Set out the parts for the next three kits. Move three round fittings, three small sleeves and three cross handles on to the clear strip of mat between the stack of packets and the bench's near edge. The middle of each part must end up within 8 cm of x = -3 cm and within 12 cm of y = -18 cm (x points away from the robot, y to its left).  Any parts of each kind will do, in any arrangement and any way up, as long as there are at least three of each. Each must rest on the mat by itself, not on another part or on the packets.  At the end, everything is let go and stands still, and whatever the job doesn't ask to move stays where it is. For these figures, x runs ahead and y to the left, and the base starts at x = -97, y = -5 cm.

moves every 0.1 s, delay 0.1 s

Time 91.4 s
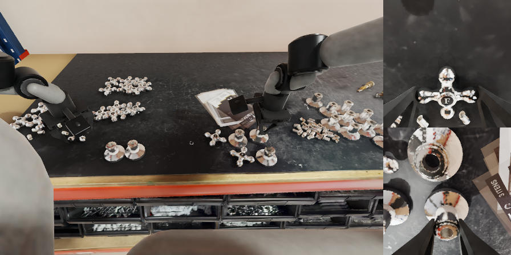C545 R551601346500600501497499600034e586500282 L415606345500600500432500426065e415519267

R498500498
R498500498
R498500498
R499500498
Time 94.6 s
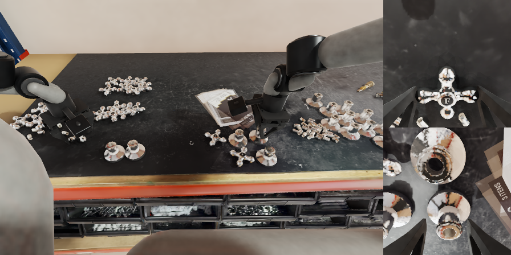C545 R550601345500600500496500600045e586500282 L416605344501600498433499426065e415519267

R522481511501490500482 L514462500502497501490
R522487510501492499491 L513472499502497501490
R524492509501493499500 L517485497502497501490
R522494510500490500500 L524492495501496501490
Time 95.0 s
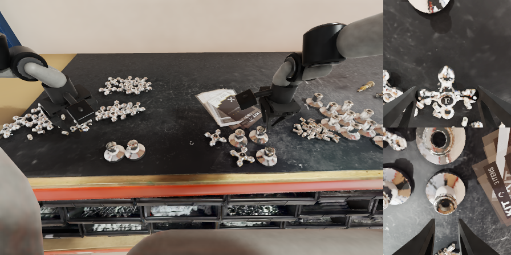C545 R555596347500600500485500599026e588498279 L423594344501600500434501425065e416514263

R528495511500490499500 L534494492
R522496507500494499500 L521493497
R520499505499494499500 L519491499502498501490
R522499507499490499500 L524494496501495501490
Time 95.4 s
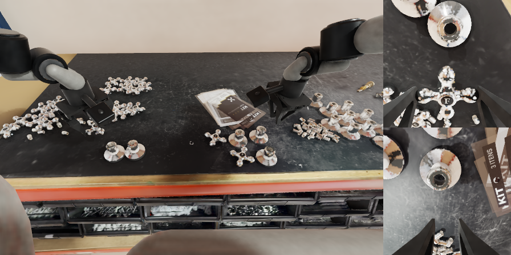C545 R561594351499600501473499596026e590498277 L434594341501600499436500423065e416512261

R528498510500490499500 L536495493
R521497506500494499500 L522495497
R520497506500494499500 L522495498501498501490
R521497508500490499500 L527496496501496501490
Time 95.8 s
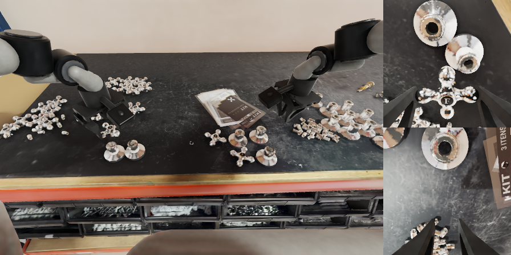C545 R568595353499600501461499592026e591500277 L445594339501600499439500421065e417510260

R528497509500490499500 L537495494
R521498505499493499500e508506500 L524494497501499500490
R521498505499493499500 L522495498501498501490
R523499506499491499500 L527496496501497501490
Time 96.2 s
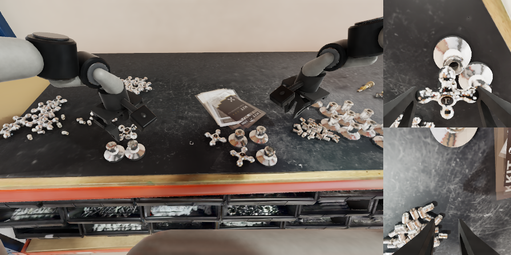C545 R574594357499600501449498586026e593503278 L457594337501600499441500419065e418510262

R530500507499490498500 L537496493501498500490
R522499504499493498500 L525495497e500503507
R520499504500493498500 L523495498e501504508
R522498506500490499500 L526497497501497501490
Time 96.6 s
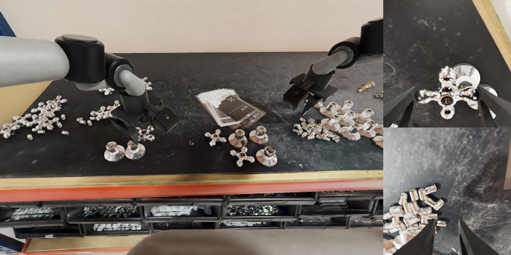C545 R582595359499600501439499579026e594506280 L469593335502600499443500418065e419511265

R527498509500490499500 L533499494
R519499506499493499500 L525497496501499501490
R516501505499493499500 L525495497
R519501506500490499500 L529496496501497501490
